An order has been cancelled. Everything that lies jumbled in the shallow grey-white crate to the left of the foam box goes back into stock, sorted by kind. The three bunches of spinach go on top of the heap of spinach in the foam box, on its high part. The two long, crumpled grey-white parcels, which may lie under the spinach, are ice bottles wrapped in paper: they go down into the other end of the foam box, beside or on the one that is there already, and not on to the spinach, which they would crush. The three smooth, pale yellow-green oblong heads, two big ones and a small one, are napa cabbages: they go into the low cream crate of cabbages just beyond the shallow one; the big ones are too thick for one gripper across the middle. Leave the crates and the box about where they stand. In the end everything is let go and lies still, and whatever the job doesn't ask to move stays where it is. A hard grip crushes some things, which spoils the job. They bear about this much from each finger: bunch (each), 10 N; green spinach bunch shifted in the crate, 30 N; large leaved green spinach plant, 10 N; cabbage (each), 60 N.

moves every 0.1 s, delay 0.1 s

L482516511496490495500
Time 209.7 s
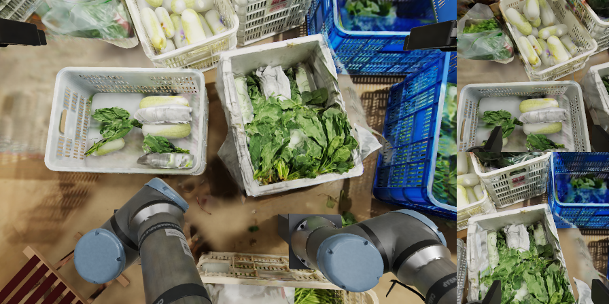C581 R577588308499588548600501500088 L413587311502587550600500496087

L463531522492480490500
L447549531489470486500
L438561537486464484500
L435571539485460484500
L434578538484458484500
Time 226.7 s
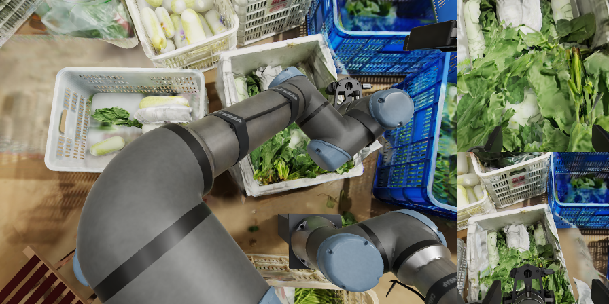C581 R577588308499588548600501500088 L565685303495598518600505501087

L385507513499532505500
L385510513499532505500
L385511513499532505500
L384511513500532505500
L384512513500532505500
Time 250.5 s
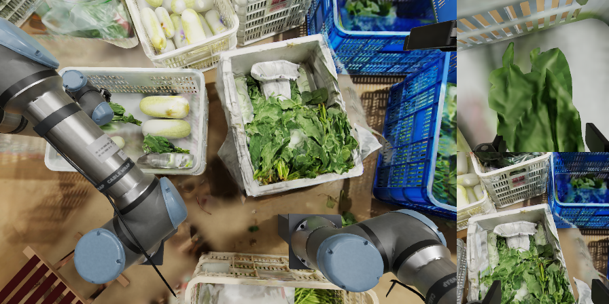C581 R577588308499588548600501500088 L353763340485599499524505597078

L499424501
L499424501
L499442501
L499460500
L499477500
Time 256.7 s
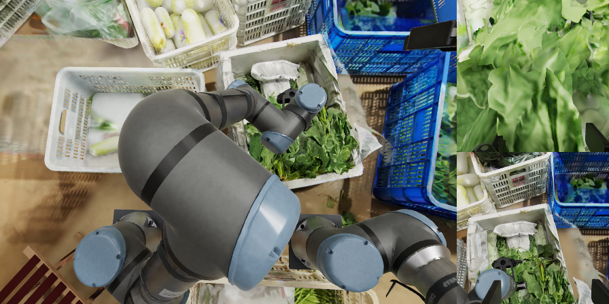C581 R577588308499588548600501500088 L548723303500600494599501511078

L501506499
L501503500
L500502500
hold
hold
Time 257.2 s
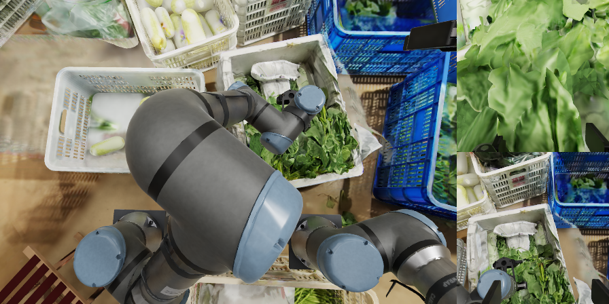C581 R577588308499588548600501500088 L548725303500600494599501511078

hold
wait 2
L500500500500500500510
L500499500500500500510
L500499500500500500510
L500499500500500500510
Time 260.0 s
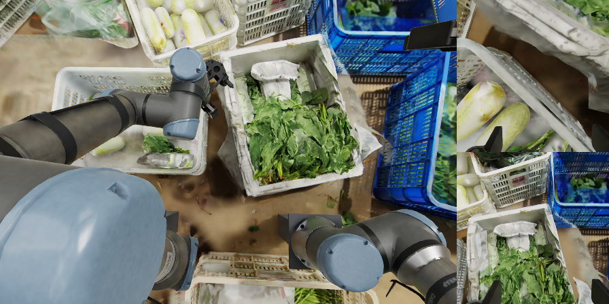C581 R577588308499588548600501500088 L469698324498600508566507425087

L385502523505540502500
L385502523505540502500
L387509523505542502500
L389515524506543503500
L400535524505539502500
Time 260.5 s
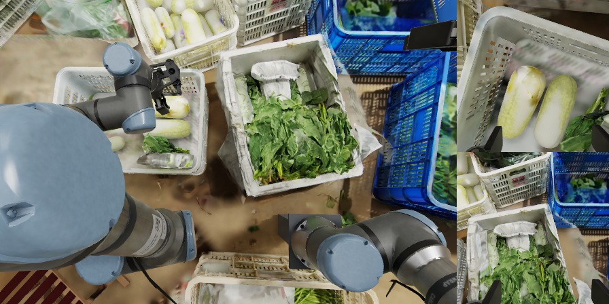C581 R577588308499588548600501500088 L435699332501599514529513405087

L411551526504534502500
L434573526503523501500
L453589525502515501500
L473602523501508500500
L487610521501504500500
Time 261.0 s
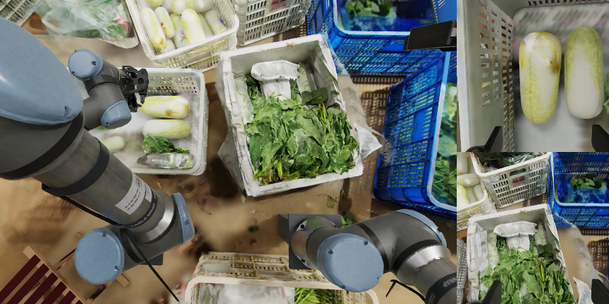C581 R577588308499588548600501500088 L411715340504598517498517401087

L495587515
L499561509
L501536504
L502519502
L502510500
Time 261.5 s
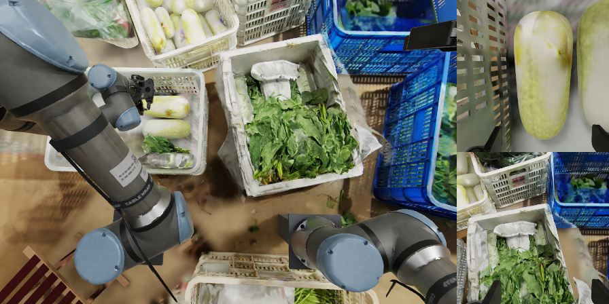C581 R577588308499588548600501500088 L408738344505598517496518402087

L502505500
L502503500
L501501500
hold
hold
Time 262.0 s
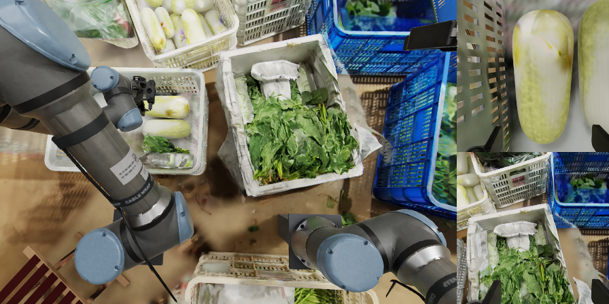C581 R577588308499588548600501500088 L409740344505598517495518402087

hold
hold
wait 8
L507520502
L514541504
L516554507
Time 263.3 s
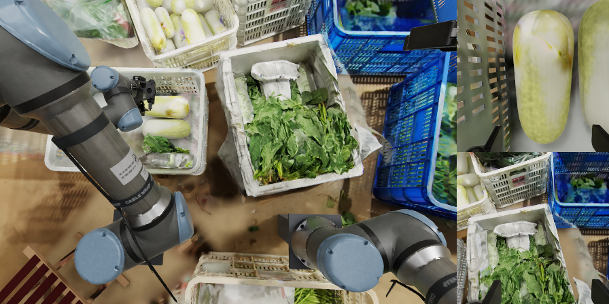C581 R577588308499588548600501500088 L409740344505598517496518402087

L516561508
L512555508
L509548507
L506538505
L504531505
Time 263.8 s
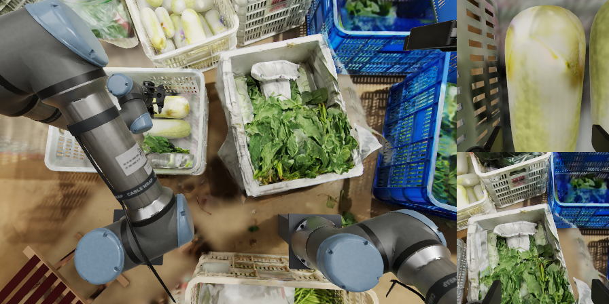C581 R577588308499588548600501500088 L413756347505598517496518402087

L503527504
L502524504
L502523504
L501522503
L501517503
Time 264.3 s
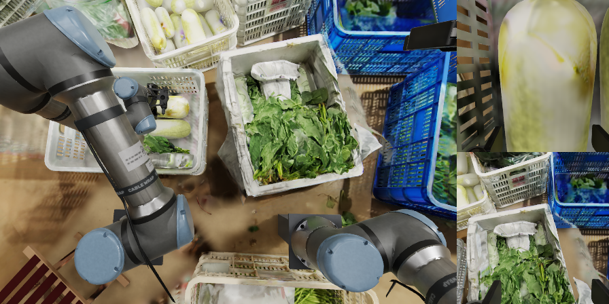C581 R577588308499588548600501500088 L414764348505598517496518402087

L501512502
L501508501
L501505500
L501503500
L501502500
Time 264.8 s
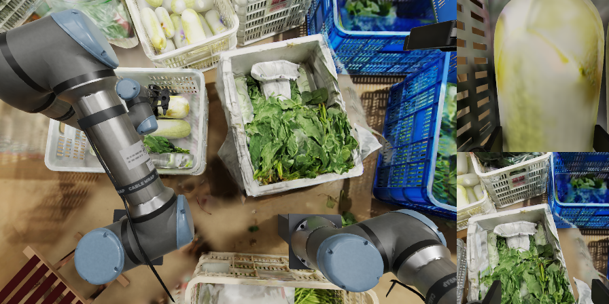C581 R577588308499588548600501500088 L414767348505598517496518402087

hold
hold
hold
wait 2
L499499500500500500462
L500499500500500500462
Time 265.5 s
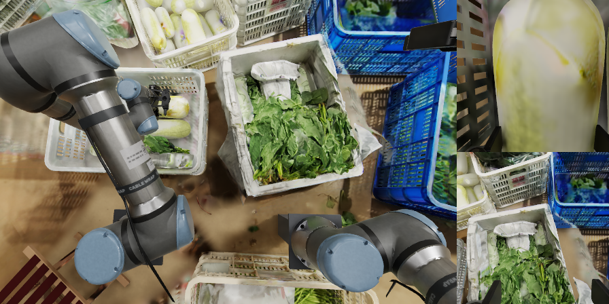C581 R577588308499588548600501500088 L414768348505598517495518402087

L500499500500500500462
hold
L500499500500500500466
L500499500500500500466
L500499500500500500466
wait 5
L499492499
L499483497
L498465494
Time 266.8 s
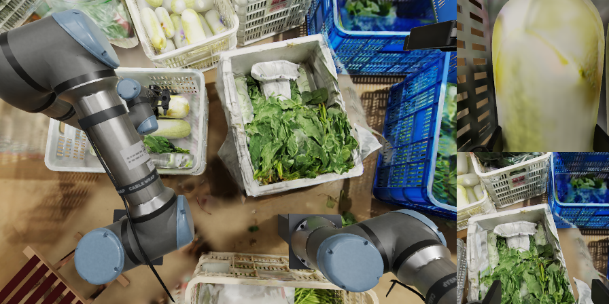C581 R577588308499588548600501500088 L414767348505598517495517402085

L497450491
L496430488
L496415484499500500469
L496404482499500500474
L496397480499500500480
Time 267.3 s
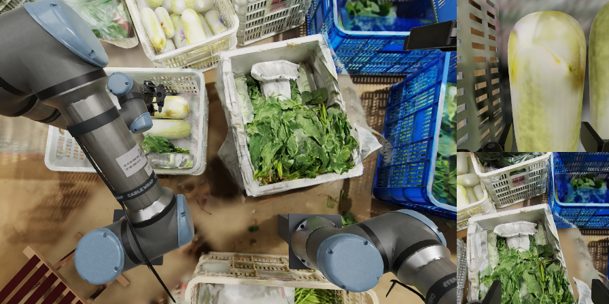C581 R577588308499588548600501500088 L413750346505598517495517402067

L500500500500500500486
L500500500500500500491
L501520503
L501513502
L501507500
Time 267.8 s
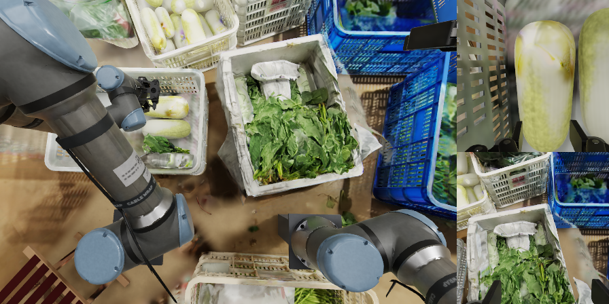C581 R577588308499588548600501500088 L412740345504598517495517402050

L501504500
L501503500
L501502500
L501502499
hold
hold
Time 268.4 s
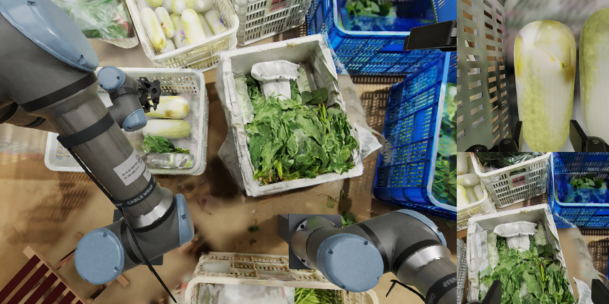C581 R577588308499588548600501500088 L413741345504598517495517402050

hold
hold
hold
L500510502497500500537
L500521504493500500537
L501531506490500500537
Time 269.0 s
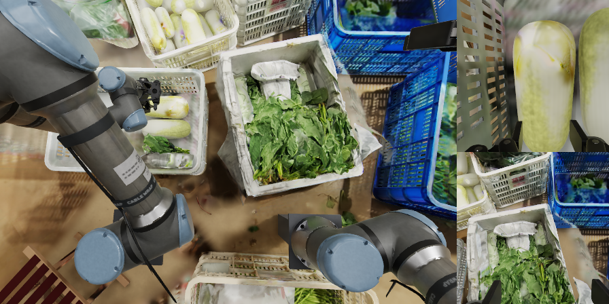C581 R577588308499588548600501500088 L413742345505599516495517402050

L501538508488500501537
L501542508488500501524
L501544508489500501509
L500542506492500501500
L500539505495500500500
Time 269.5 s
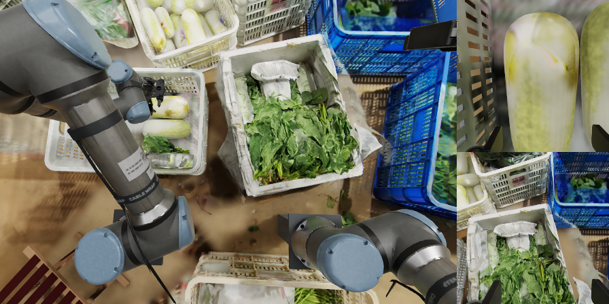C581 R577588308499588548600501500088 L413753347504600505495506400087

L500533504
L500527503
L500522503
L500519502
L500518502
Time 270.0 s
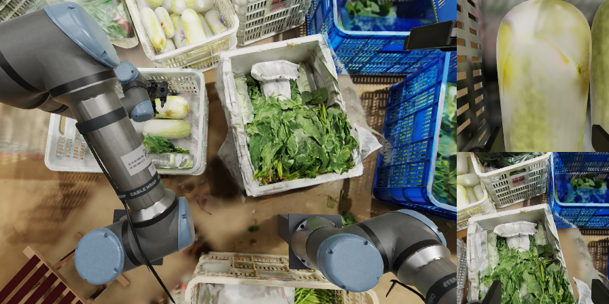C581 R577588308499588548600501500088 L413763348504600502495502400087

L500517502
L499513501
L499509501
L499505501
L499502501
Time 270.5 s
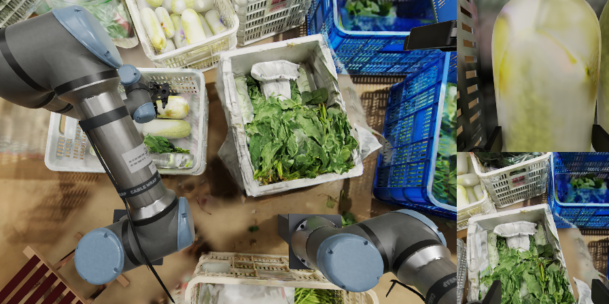C581 R577588308499588548600501500088 L413767348504600502495502400087

hold
hold
hold
hold
L500500500500500500463
L500500500500500500463
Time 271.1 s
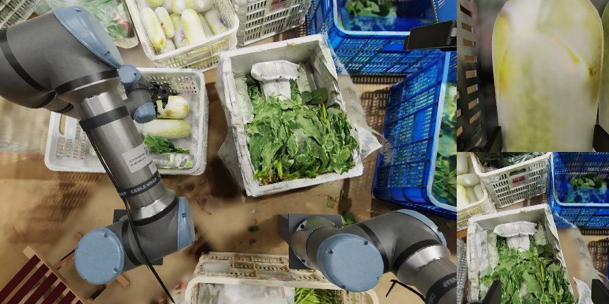C581 R577588308499588548600501500088 L413767348504600502495502400087

L500500500500500500463
hold
L500499500500500500467
L500499500500500500467
L500499500500500500467
hold
L500497500
L500494499
L500491499
L500489499
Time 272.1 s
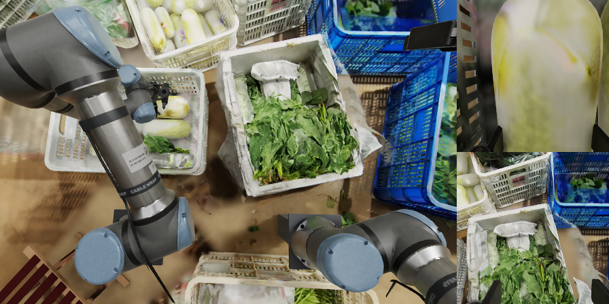C581 R577588308499588548600501500088 L413767348504600502495502400083

L500487499
L500486499
L500481499
L500477498
L500471498
